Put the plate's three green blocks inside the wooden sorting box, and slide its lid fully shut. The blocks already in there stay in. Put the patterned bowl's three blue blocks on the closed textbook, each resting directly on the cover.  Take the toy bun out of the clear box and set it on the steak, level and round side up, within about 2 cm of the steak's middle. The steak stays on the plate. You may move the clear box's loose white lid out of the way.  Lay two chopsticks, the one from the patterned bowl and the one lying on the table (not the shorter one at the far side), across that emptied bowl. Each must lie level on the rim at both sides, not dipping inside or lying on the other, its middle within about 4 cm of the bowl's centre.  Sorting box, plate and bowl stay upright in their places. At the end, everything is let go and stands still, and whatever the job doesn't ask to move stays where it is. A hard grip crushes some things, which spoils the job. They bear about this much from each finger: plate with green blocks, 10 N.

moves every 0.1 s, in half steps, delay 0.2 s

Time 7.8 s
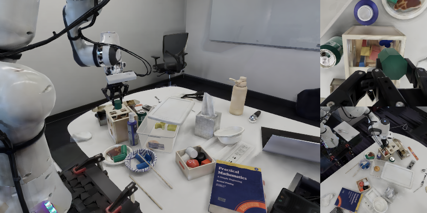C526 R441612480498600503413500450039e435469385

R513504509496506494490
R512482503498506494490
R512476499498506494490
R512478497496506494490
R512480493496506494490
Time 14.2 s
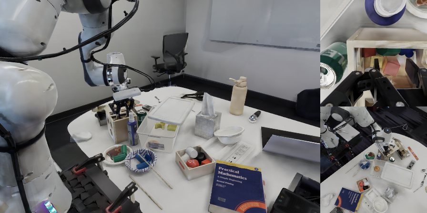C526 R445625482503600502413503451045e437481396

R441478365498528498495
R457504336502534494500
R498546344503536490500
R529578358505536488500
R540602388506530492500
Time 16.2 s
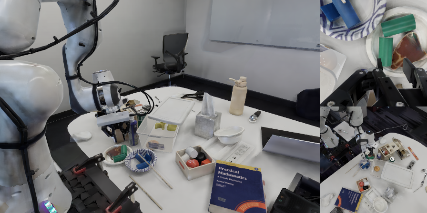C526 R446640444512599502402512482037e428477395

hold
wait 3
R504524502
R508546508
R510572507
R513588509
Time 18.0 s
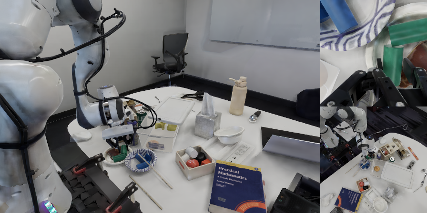C526 R449657444512599502402512482037e429492405

R498504500500502500466
R498504500500500500471
R498504500500500500471
R500504500500500500471
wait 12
R496484496
R492462492
R487426491
R485390489
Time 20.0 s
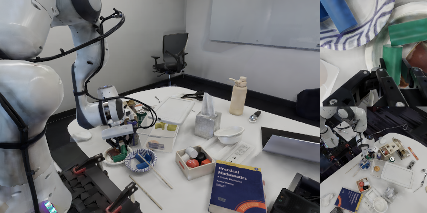C526 R449657444512599502402513482029e428490404

R485348489496496506490
R485318487493492512490
R488298493491486517490
R498288496491482517490
R502290502489478519490
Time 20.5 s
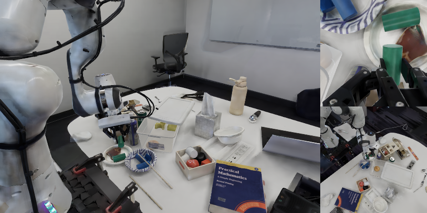C526 R444638449508600502402508481029e431478394

R496300508489474519490
R486334541487468525490
R482366575486464531490
R480444617486464533490
R482512649488466533490
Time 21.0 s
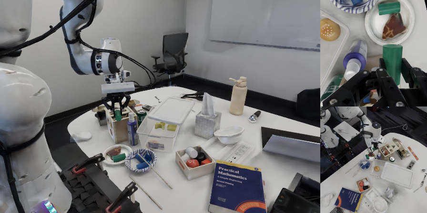C526 R443606458495600497405494469029e438464378

R483578639490470531490
R484618623490474531490
R488608575491480522490
R492578536495484516490
R501532514496488508490
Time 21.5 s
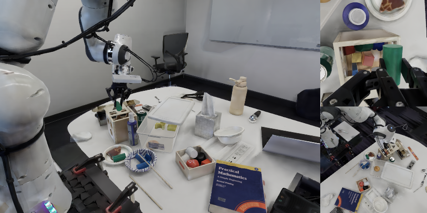C526 R439615479481598489412478457029e444476389

R506496504498488504490
R508474502500490502490
R508470498500490500490
R506472496500490500490
R506474492500490500490
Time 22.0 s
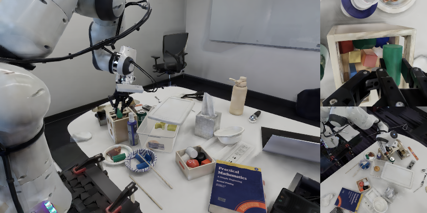C526 R439622482477597488414474457029e448486395

R506476492500492500490
R508480492500494500490
R506486492
R504494492
R502500492
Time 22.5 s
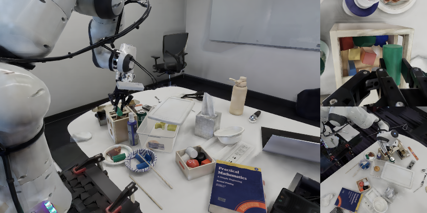C526 R439619482477597487416474453029e448485395

R500504492
R498504494
hold
hold
hold
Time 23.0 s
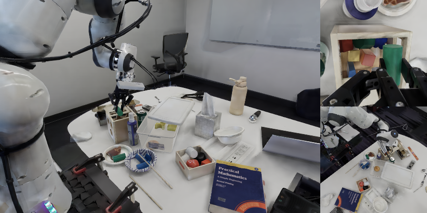C526 R439619481477596487416474453029e448484394

R502500504
R502500504
R502502504
hold
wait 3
R500522508
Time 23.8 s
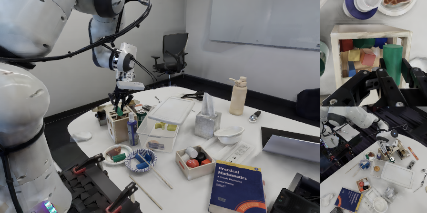C526 R439619481477597487416474453029e448485394

R499544516
R499566516
R497582514
R499590514
R499590514
R499580510
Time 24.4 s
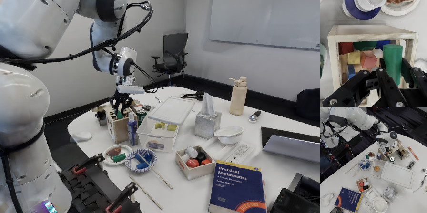C526 R439627480477597488416474452029e449488396

R498568506
R500550506
R503538510
R505526512498502498514
R505522514498502498509
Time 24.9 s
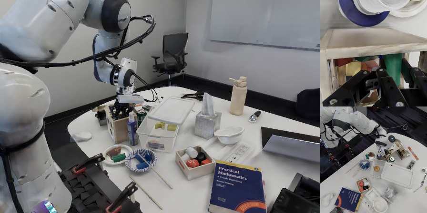C526 R438636479476596488416473453029e450494399

R505518514498502498509
R503518514
R503518512
R503518512
R501516510
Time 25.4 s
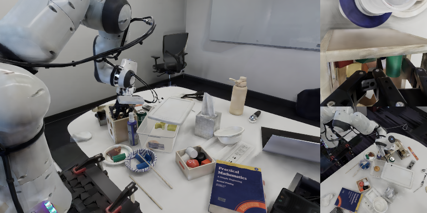C526 R438637479476596488416474453037e450495399

R500512508
R500506504
hold
R500496496
R500494496
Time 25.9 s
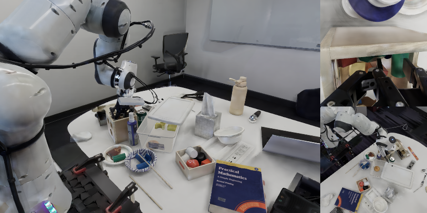C526 R438640481477597488416474453037e450497401

R498494496
R498494496
R498496496
R498496496
R498496496
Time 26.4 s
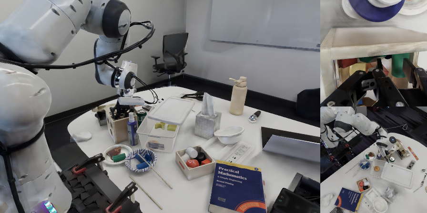C526 R438640481477596487415474454037e450497401

R498496496
R498496496
R498496496
R498496496
R498496496
R498496496
R498496496
R498496498
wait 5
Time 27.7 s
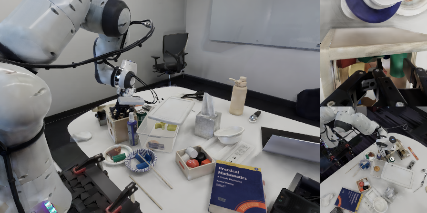C526 R438639481477596487415474454037e449495400

R500480496
R502460492
R503424488
R505394486
R509380483500502498500
R511378479
R512410465497532490500
R512442453495560484500
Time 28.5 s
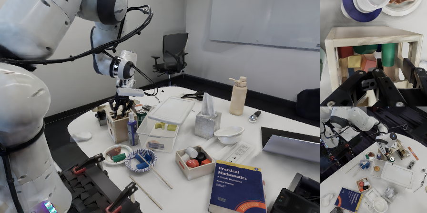C526 R439622480477597487415474454037e448486395

R513478433493580478500
R516500423495590474500
R515518413495594472500
R515524407496596470500
R515536403496596470500
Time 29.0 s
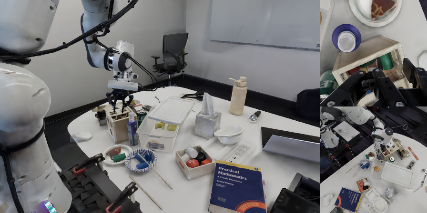C526 R441617469483598491401483500037e442474388

R513544401496596470500
R513558395497596472500
R512570393497594472500
R513580395497590472500
R513586399497586472500
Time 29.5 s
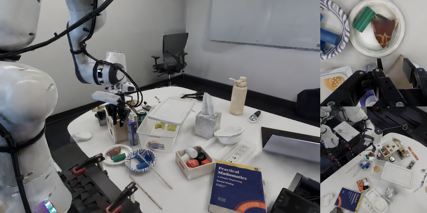C526 R444627449496600491419502559037e433470387

R510576423499568478500
R507564446501552482500
R507542478501532488500
R508526500504516492500
R507516512504506496500
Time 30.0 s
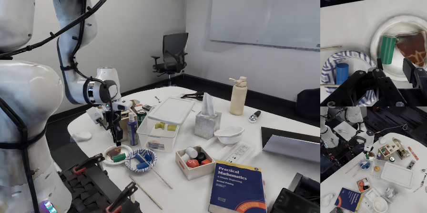C526 R445638431504599487453513587037e426472391

R507512516
R507512516
R507512516
R505512514
R503510510
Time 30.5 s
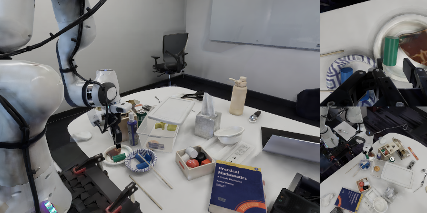C526 R445639431504599488456512589037e425473392

R503508510
R500504508
R500502504
hold
hold
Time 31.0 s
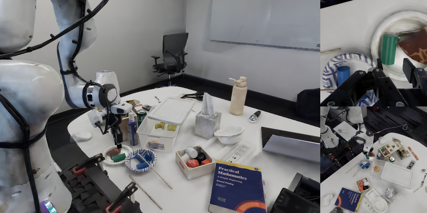C526 R446640433505599489456512589037e424475393

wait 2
R502522506490504495500
R503546512480510491500
R505572510477510489500
R504590506480508491500
R508594494486504495500
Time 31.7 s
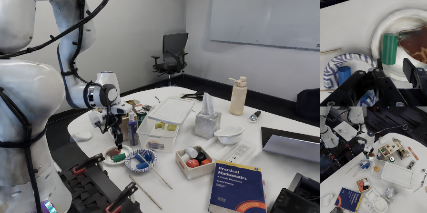C526 R446644434508598483459518589037e422479397

R509588482490504497500
R509558485
R506532496
R502512502
R500502506
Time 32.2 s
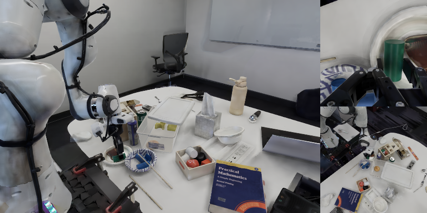C526 R447657431511597477461526589037e419490404

hold
hold
R500500498500500502462
R500500496500500502462
R500500496500500502466
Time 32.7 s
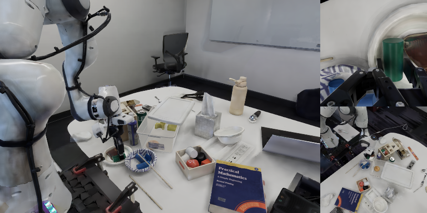C526 R447658432511597477462525589034e419491405

R498500496500500502470
R498500498500498502470
R498500498500498502470
hold
hold
hold
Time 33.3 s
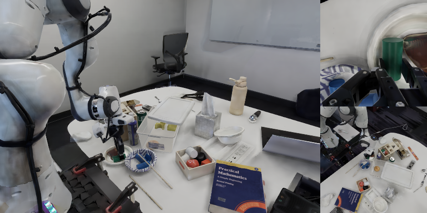C526 R447658432510597477462525589030e420491405

hold
hold
hold
hold
hold
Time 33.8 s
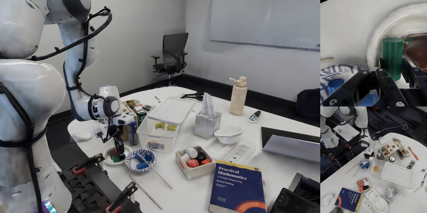C526 R447658432510597477462525589029e420491405

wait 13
R496478502
R494456504
R491418513
R487386521
R487362525
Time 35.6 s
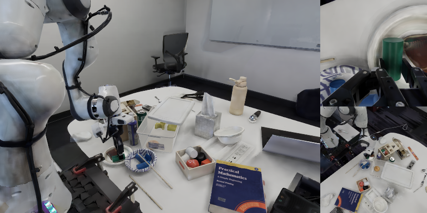C526 R446655432509597478461524589029e420487402

R489350525
R491350524
R493352522
R498368532498476496490
R504380540498454494490
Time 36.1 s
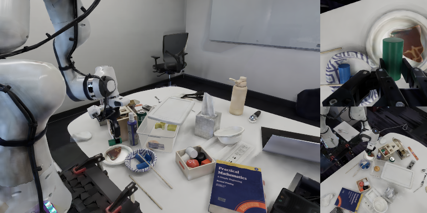C526 R443632438508597478460523589029e418473391

R507394556498428494490
R512404569498412496490
R515422589498402496490
R518436607498398494490
R516460621498396494490
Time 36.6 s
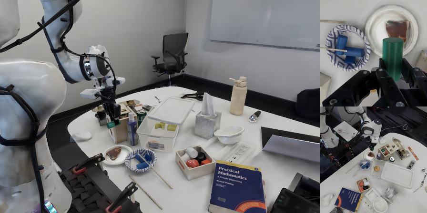C526 R443614448517597485426523564029e418464382

R519480631498396494490
R521506639498396494490
R524530645500396494490
R524556647500396494490
R522574647500398494490
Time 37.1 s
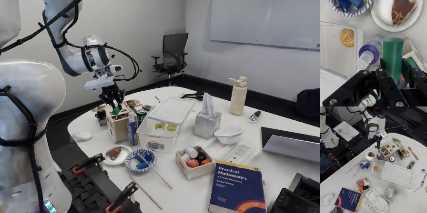C526 R444608468524597500403524504029e419466384

R516572617500418494490
R513564587500436496490
R509544560500460496490
R506524544502478496490
R506508536502488496490
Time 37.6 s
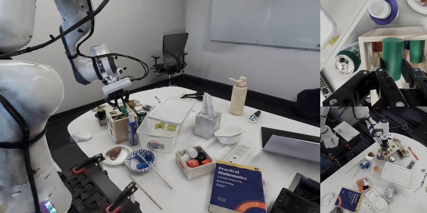C526 R445619483522597510413524457029e424475393

R506502530504494498490
R507502526
R507504524
R507504520
R505506514
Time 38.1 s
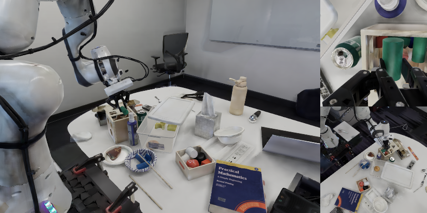C526 R446619486522597512415525454029e425477395

R502506508
R500504504
hold
hold
R500496498
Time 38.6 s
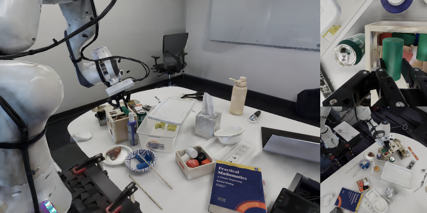C526 R446620488522597513415526453029e425478396

R500496498
R500496498
R500496498
R500496498
R500496498
R500496498
R500496496
R500496498
R500496498
R500496496
R498498496
R498498496
R498500496
R500500496
R500500494
R498520508
R495538520
R495558524
R497576528
R499586528
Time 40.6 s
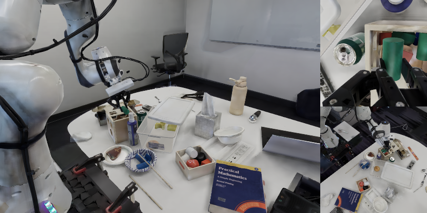C526 R446622488522597512415525453029e425480397

R503590526
R505582520
R507570512
R509552514
R509538516
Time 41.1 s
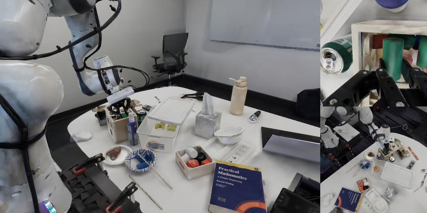C526 R445634488521597511415524452029e426487402

R507526518504502496514
R507520518504502496509
R507518518502502496509
R507516518
R507518516
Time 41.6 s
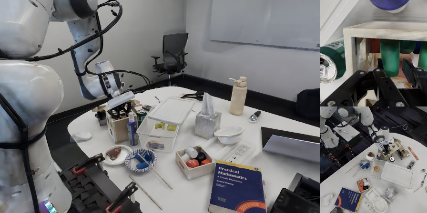C526 R445637488520597511415523452038e426490404

R507518516
R507516512
R505512510
R502506506
hold
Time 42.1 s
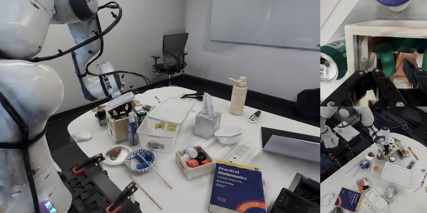C526 R446639489522597512415525453038e425491405

hold
R500496498
R500496496
R500496496
R500496496
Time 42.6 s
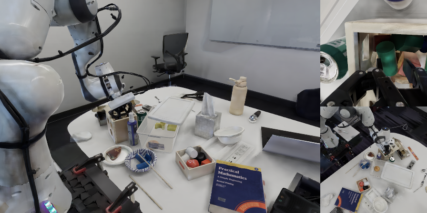C526 R446639490523597512415525453038e425492406

R500496496
R500496496
R500496496
R500496496
R500496496
R500496496
R500496496
R500498496
R500498496
R500498496
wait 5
R496478492
R493456484
R489418479
R487388475
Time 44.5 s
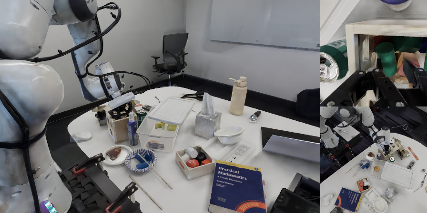C526 R446637489522597512415525453038e425489404

R482384495505498510462
R479390515507496520462
R477432559516492547466
R481474589526490569476
R490500581523490559485
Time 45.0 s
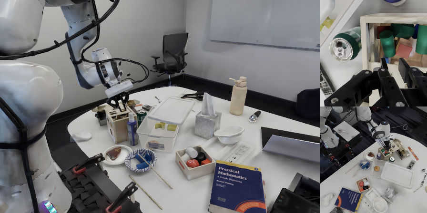C526 R442618492515597518414521454014e430480396

R502528574522494545495
R493552564518496533500
R479552553511496523500
R476540545509498516500
R484524537507498512500
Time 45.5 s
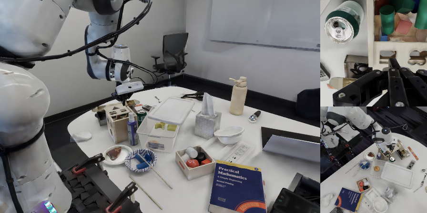C526 R443619499488596527412502452000e448484393

R490512533506500508500
R495508528506500506500
R499508524504500506500
R499510520504500506500
R499510514
